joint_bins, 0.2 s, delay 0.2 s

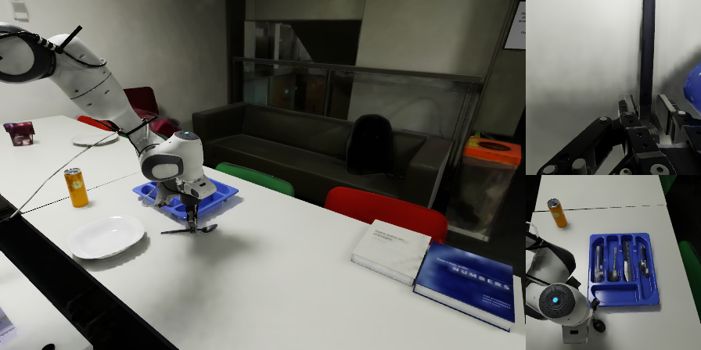R joints -12 35 -4 -115 17 151 18, 584 -161 23, 6 8 -100, 73 67 10, 26. Camera 9 -831 626, 75 51 -42, 57 -82 3

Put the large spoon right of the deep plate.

128 128 128 129 128 127 129 0
